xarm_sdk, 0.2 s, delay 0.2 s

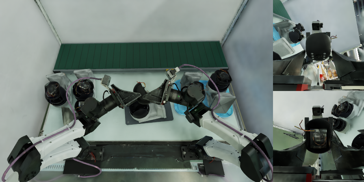R 178 -16 302, 26 96 11, 40 0 -92, 73. L 184 22 304, 49 -84 23, -40 1 91, 87. Camera -175 8 951, 51 2 -86, 1 -100 -2
right.set_servo_cartesian([178.4, -16.3, 301.9, -83.1, -22.6, -17.8])
right.set_gripper_position(720)
left.set_servo_cartesian([184.3, 22.0, 304.1, 75.8, -19.4, 35.3])
left.set_gripper_position(850)

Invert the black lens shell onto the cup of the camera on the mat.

right.set_gripper_position(323)
left.set_servo_cartesian([184.3, 22.0, 304.0, 75.9, -19.4, 35.1])
left.set_gripper_position(360)
